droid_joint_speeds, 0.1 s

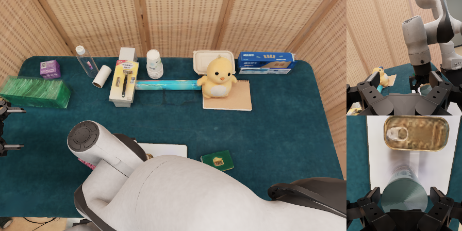R joints 52 12 6 -135 -2 147 101, 268 184 106, 0 0 -100, -100 -7 0, 84. L joints 33 17 27 -122 -46 53 128, 310 408 313, 7 -100 0, -96 -7 -26, 85. Camera 157 -3 856, 37 1 -93, 6 -100 1

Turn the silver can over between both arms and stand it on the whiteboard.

[-0.01, -0.41, 0.02, 0.10, 0.08, -0.51, -0.06, 0.01, 0.00, 0.00, 0.00, 0.00, 0.00, 0.00, 0.00, 0.00]
